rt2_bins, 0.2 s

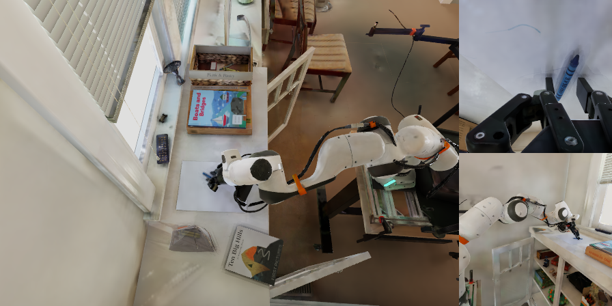R 869 197 17, 53 -21 -82, 37 93 -1, 30. Camera 763 595 1024, 4 -46 -89, -100 -9 1

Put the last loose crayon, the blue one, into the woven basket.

0 128 128 128 128 128 128 167
